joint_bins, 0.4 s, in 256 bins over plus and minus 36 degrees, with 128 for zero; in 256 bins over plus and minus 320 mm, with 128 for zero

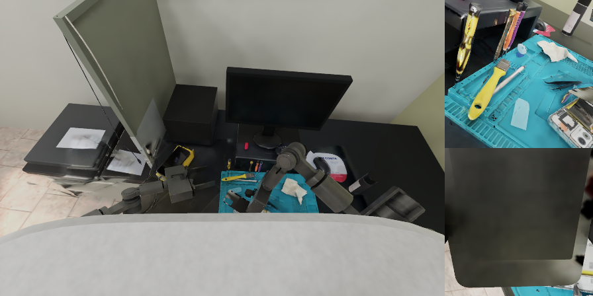R joints 131 -79 -138 -79 57 98 -13, 301 -115 91, -21 28 -94, 84 -45 -32, 74. L joints -89 -76 135 -73 54 -33 -75, 433 61 148, 32 -93 -18, -87 -36 34, 94. Torso joints 371. Base. Camera 63 0 910, 56 0 -83, 0 -100 0

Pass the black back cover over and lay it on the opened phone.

130 127 115 116 108 133 136 187 121 130 133 126 141 140 135 255 128 128 128 128
